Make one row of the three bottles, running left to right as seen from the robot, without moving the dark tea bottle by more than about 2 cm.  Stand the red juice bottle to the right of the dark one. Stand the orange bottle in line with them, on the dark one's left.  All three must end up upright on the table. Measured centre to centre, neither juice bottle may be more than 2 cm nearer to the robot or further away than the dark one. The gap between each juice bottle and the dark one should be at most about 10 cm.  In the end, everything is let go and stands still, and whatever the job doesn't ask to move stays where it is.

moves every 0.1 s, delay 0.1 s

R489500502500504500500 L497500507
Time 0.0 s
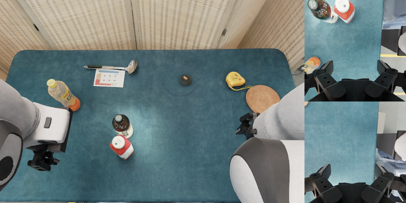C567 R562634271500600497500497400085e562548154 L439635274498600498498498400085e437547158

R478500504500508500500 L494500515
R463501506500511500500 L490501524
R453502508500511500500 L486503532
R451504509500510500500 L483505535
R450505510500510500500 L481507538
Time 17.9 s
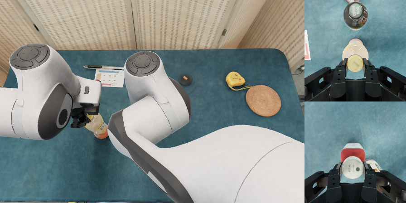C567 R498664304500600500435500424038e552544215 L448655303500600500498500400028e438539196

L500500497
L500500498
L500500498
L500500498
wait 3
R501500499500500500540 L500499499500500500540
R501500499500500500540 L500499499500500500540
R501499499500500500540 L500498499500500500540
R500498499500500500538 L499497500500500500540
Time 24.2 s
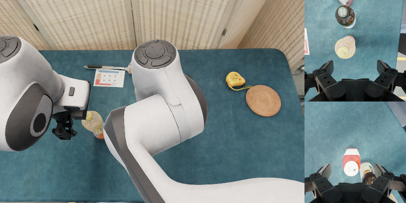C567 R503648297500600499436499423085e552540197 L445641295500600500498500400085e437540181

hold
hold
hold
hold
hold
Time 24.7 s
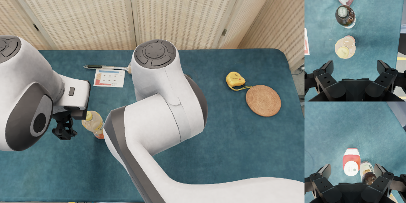C567 R503648297500600499436499423085e552540197 L445641295500600500498500400085e437540181

hold
hold
hold
hold
hold
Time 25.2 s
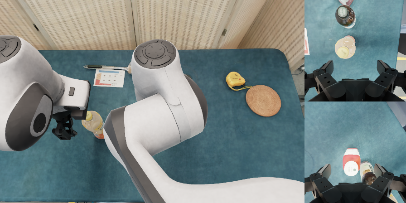C567 R503648297500600499436499423085e552540197 L445641295500600500498500400085e437540181

done
